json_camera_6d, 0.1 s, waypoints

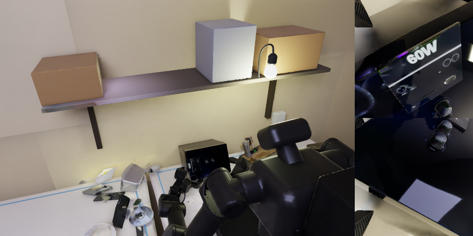R 244 293 1485, -71 -6 70, 56 -64 52, 108. L 96 320 1475, 43 -30 85, 88 36 -32, 108. Camera 1060, -4 -87 -48
{"right": {"position": [0.244, 0.293, 1.485], "rotation": [-0.417, -0.766, -0.490, 0.564, -0.640, 0.522], "gripper": 0.108}, "left": {"position": [0.096, 0.320, 1.475], "rotation": [0.214, -0.885, -0.414, 0.878, 0.360, -0.316], "gripper": 0.108}}

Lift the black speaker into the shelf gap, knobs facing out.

{"right": {"position": [0.247, 0.302, 1.492], "rotation": [-0.398, -0.788, -0.470, 0.560, -0.614, 0.556], "gripper": 0.108}, "left": {"position": [0.094, 0.317, 1.475], "rotation": [0.213, -0.882, -0.420, 0.878, 0.361, -0.313], "gripper": 0.108}}
